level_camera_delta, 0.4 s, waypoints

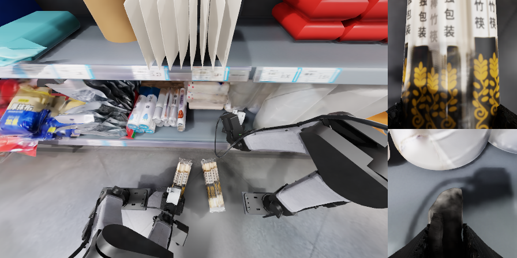R 225 532 341, 30 58 76, 94 -5 -34, 28. L -99 700 -15, 13 82 56, 97 0 -24, 68. Camera 740, 0 87 50, 100 0 0

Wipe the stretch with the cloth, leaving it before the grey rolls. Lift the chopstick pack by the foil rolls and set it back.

R410520460491470507472 L500500501500500501459
